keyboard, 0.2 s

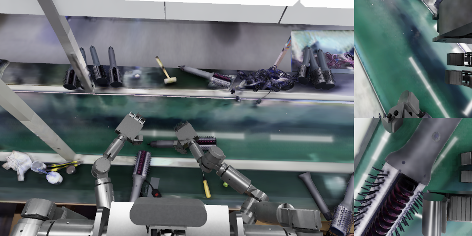R 73 1199 513, 17 98 -8, -8 -6 -99, 110, tips -59 -33 151, -93 -156 147, -70 -178 144, -6 -90 63. L -200 1095 519, -16 99 -2, 1 2 100, 61, tips -57 77 133, -68 144 127, -47 172 130, -11 105 33. Camera 1227, 2 87 48, 100 -2 0

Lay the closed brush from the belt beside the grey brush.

R> a2 r1 w1
